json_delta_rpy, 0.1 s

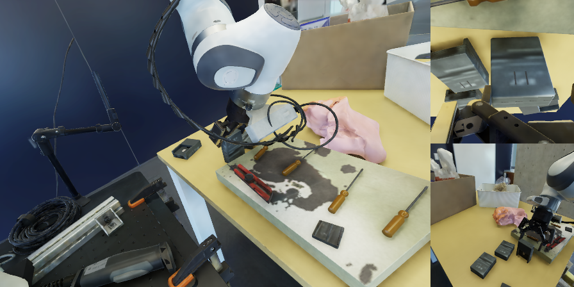R 571 94 80, -6 57 -82, -100 -7 3, 87. Camera 294 -361 377, 39 78 -49, 81 -55 -22

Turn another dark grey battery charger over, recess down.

{"arm": {"position": {"x": 0.0, "y": -0.3, "z": -2.0}, "rotation": {"roll": 0.1, "pitch": 0.1, "yaw": 0.0}}}
